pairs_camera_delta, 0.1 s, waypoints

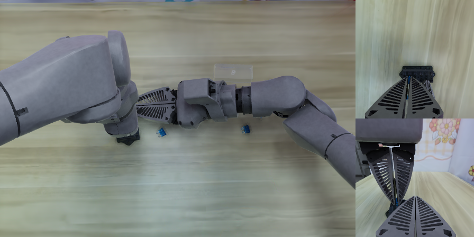R -108 -24 771, -96 5 26, 2 -97 25, 0. L -113 17 752, -2 26 97, -14 -96 25, 4. Base. Camera 786, 2 -26 -96

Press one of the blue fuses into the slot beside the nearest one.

R: position x=+1 y=+0 z=+0 rotation rx=+0.1 ry=+0.3 rz=+0.0 | L: position x=+0 y=+3 z=+2 rotation rx=-0.1 ry=-0.2 rz=+0.1 grip=-3 | base forward=-1 left=+0 turn_left=+0.0
